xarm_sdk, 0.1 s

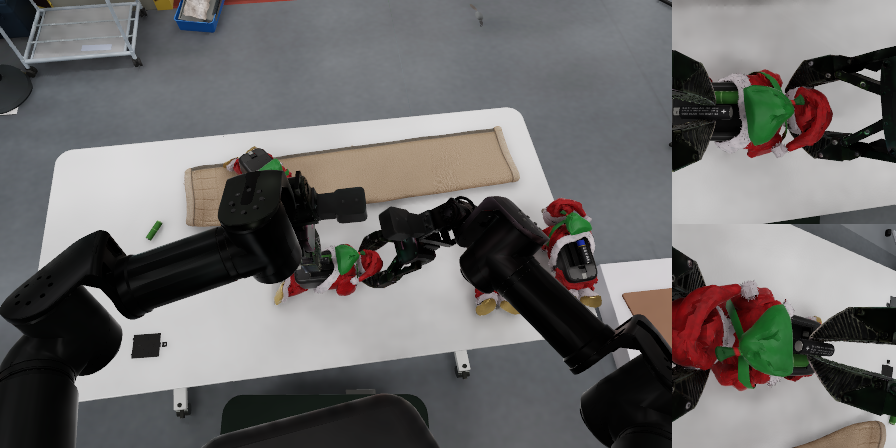R 437 -82 59, -10 63 -77, 99 15 0, 47. L 436 14 119, -6 -22 -97, -100 -3 7, 13. Camera 152 -10 922, 41 -2 -91, -1 -100 1
right.set_servo_cartesian([437.3, -81.6, 58.9, -179.8, -40.0, 98.7])
right.set_gripper_position(430)
left.set_servo_cartesian([435.8, 13.8, 119.4, 176.0, -12.5, -87.5])
left.set_gripper_position(121)

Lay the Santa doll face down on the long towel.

right.set_servo_cartesian([437.4, -81.5, 59.0, -179.9, -40.0, 98.8])
right.set_gripper_position(25)
left.set_servo_cartesian([436.1, 6.7, 111.2, 176.2, -12.3, -87.3])
left.set_gripper_position(0)
